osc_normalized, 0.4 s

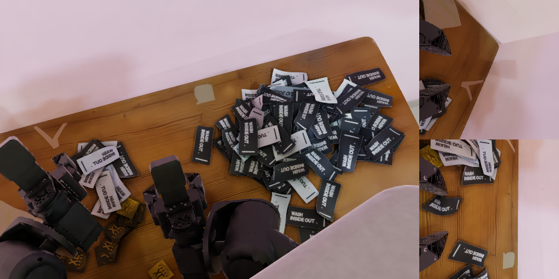R 382 71 46, 65 2 -76, 4 -100 0, 58. L 455 297 113, 62 31 -72, 45 -89 1, 46. Camera 154 57 890, 33 -10 -94, -29 -96 0

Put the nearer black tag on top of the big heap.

[0.003, 0.054, -0.024, 0.000, 0.002, -0.002, -0.23, -0.001, 0.000, -0.002, 0.000, 0.000, 0.000, 0.01]
